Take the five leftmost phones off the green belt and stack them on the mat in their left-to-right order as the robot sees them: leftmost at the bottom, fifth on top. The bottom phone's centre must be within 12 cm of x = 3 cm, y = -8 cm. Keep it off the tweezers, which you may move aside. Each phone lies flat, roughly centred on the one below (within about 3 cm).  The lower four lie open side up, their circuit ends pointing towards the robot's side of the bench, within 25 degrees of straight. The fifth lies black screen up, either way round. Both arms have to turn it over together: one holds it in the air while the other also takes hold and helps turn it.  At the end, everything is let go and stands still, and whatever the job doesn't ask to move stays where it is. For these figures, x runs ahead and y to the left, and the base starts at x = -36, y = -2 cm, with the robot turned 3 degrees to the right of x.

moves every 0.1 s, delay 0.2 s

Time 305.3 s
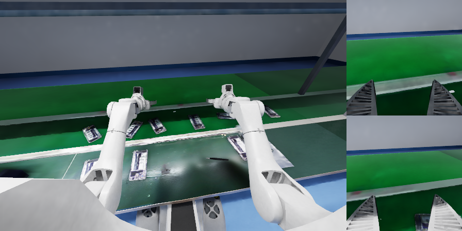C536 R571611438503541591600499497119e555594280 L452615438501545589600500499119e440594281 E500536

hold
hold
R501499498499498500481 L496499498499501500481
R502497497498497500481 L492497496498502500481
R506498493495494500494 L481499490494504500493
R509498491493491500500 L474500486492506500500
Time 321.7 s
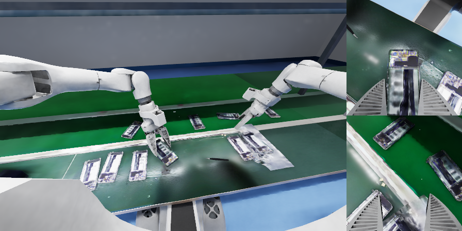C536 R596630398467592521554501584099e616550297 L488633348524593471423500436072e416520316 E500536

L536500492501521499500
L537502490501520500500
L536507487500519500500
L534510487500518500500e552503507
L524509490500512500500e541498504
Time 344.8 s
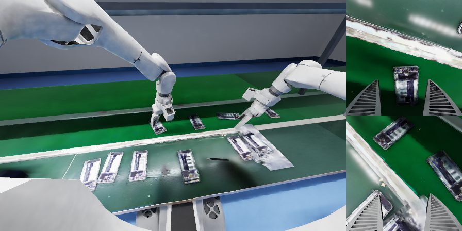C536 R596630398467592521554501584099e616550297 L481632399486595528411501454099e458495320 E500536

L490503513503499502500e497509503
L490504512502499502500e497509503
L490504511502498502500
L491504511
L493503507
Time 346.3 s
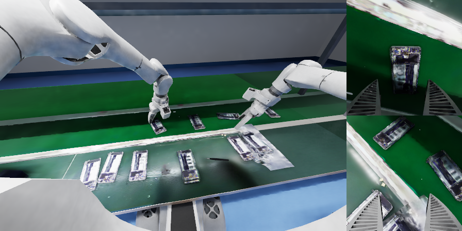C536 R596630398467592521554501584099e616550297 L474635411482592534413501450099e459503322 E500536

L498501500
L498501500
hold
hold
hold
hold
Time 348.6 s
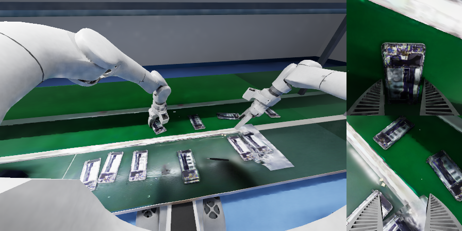C536 R596630398467592521554501584100e616550297 L470647415480592534414500449080e462516324 E500536

L499501499500500500488
L499501499500500500494
L499500499499500500494
L499496500499499500494
L500493500500499500504
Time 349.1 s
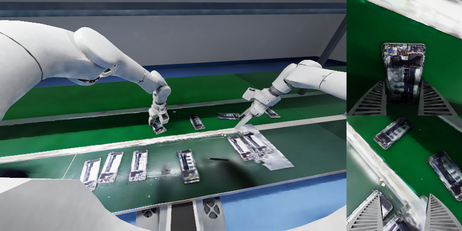C536 R596630398467592521554501584100e616550297 L470647415480592534414500450073e462515324 E500536

L503483500
L503473502
L502469504
L502471504
L502482503
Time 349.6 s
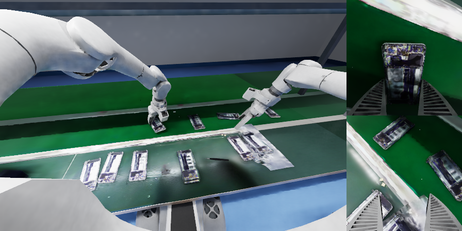C536 R596630398467592521554501584100e616550297 L469641414479592533414499450073e460511324 E500536

L503492502e494496500
L503498500e494499501
hold
hold
L500498502
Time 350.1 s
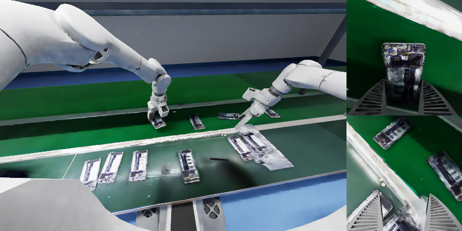C536 R596630398467592521554501584100e616550297 L470635415480592534414500449073e458506323 E500536

L500498502
L500499502
L500499502
hold
hold
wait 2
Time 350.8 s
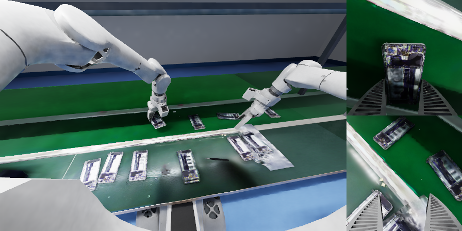C536 R596630398467592521554501584100e616550297 L470635415480592534414500449073e458506323 E500536

L503498496
L505496492500502500500
L512493483500503500500
L515492476500504500500
L518493472500504500500
L518493471500504500500
L518494472500504500500
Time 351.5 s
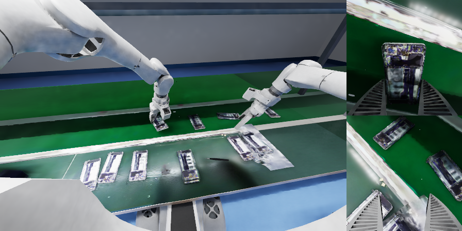C536 R596630398467592521554501584100e616550297 L475633407482592534412500453073e456500322 E500536

L519495471500504499500
L520496469500504499500e495486495
L520496469500504500500
L510498482
L511498481500503500500
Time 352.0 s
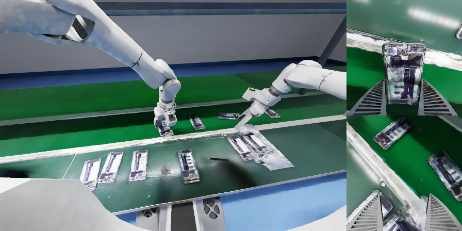C536 R596630398467592521554501584100e616550297 L484631393485592536409500460073e455491319 E500536

L516498474500504500500
L520498469500505500500
L513498480
L512499480500503500500
L516500473500503500500
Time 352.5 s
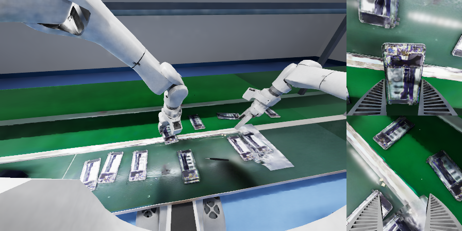C536 R596630398467592521554501584100e616550297 L492631380487592537406500466073e456487317 E500536

L519501467499504500500
L511501479e501499500
L511501479499502500500e502500500
L515502472500503500500
L518503466500504501500
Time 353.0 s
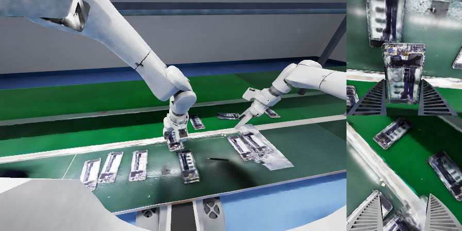C536 R596630398467592521554501584100e616550297 L500630369489592538404501472073e458485316 E500536

L510503478
L509505478499502500500
L514506470499503500500
L518507465498504501500
L510506477
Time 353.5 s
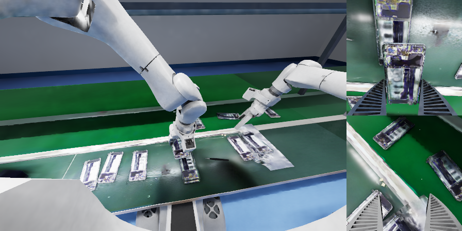C536 R596630398467592521554501584100e616550297 L508631357492592540403501477073e463485315 E500536

L508508477499501501500
L512510471499502500500
L510509474
L507511480
L507514481
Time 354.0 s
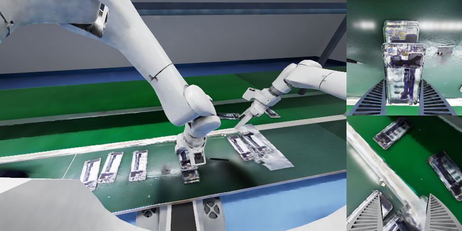C536 R596630398467592521554501584100e616550297 L515633345494592539402501482073e469487315 E500536

L504516484
L501515490
L498513495
L498511497
L498508498
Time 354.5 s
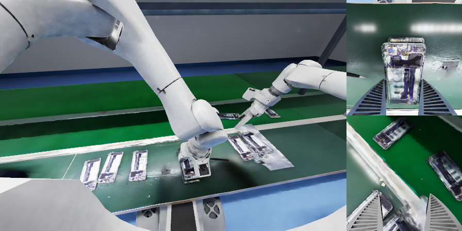C536 R596630398467592521554501584100e616550297 L518639339494592539401501483073e474492315 E500536

L498506499
L498504499500501501528e498507504
L499502499500501501528e497505503
L499502498499500500517
hold
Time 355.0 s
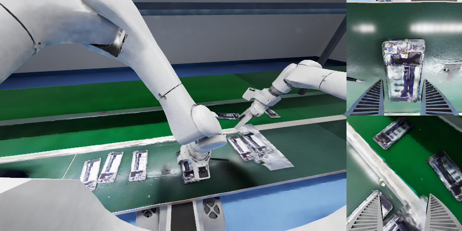C536 R596630398467592521554501584100e616550297 L518642339494592539401500483090e475495316 E500536

L499501498
L499501497
L499501498
L500497499
L500493500
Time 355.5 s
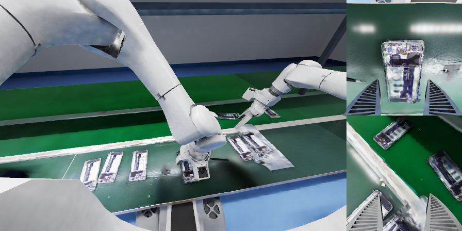C536 R596630398467592521554501584100e616550297 L518642338494592539401500483099e474495316 E500536

L500482500
L498475500
L496474501
L497474501
L497484501
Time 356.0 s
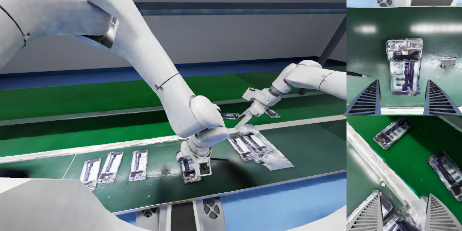C536 R596630398467592521554501584100e616550297 L519635338495592538401501484099e472490315 E500536

L497495501
L496500499
L496500498
L497500498
L497500499
hold
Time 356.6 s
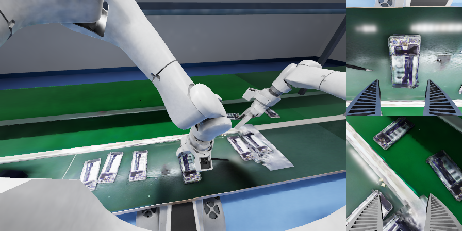C536 R596630398467592521554501584100e616550297 L518630339494592539401501484099e469486314 E500536

hold
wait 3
L500498501500497500500
L500497503499495500500
L501496508498492499500
L501497509496489499500
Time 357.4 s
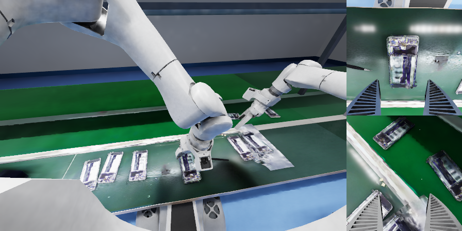C536 R596630398467592521554501584100e616550297 L518629339493592538402500481099e469486314 E500536

L502498511495485498500
L502499513494483497500
L501499515494481497500
L502500515494481497500
L502500515495481496500
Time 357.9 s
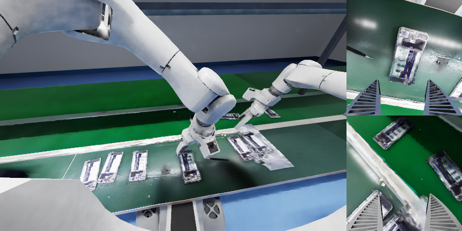C536 R596630398467592521554501584100e616550297 L518627344487595529408500461099e467488316 E500536

L501500516495481496500
L500500517495480496500
L501501516495480495500
L500501516496480495500
L500501516496480495500e499507503
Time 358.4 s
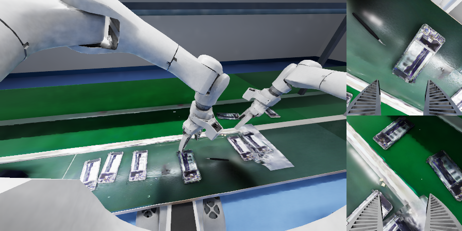C536 R596630398467592521554501584100e616550297 L519626352486598515426500432099e464494319 E500536

L500502516496480495500e499506502
L500501519498481495500
L501501518498480494500
L500501517497480494500
L499502517498480494500
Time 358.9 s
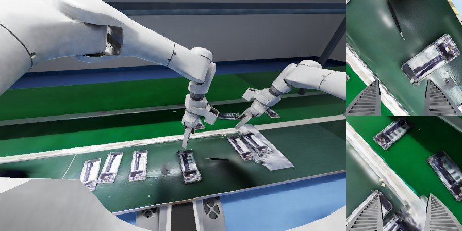C536 R596630398467592521554501584100e616550297 L520626361493600503457500410099e462498321 E500536

L499503517499480494500
L498503517499480494500
L497503516499480494500
L497503516499480494500
L497504516499480494500
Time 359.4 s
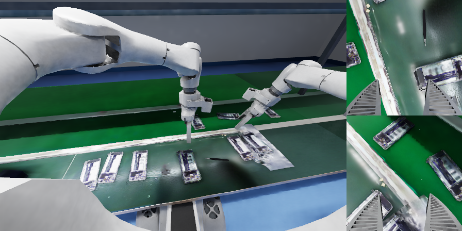C536 R596630398467592521554501584100e616550297 L521625370505600500490501400099e458504323 E500536

L497505517500480494500
L496506516500480495500
L495506515500480495500e489513502
L495506514501480495500e487513502
L495504518502481495500
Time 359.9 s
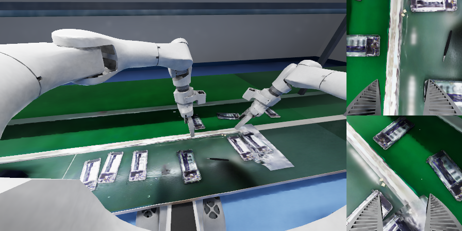C536 R596630398467592521554501584100e616550297 L522625379517599505525500403099e451511325 E500536

L494507516502481496500
L494509514502480496500
L494512511501481496500
L494512513502481496500e489526499
L495509514503481496500
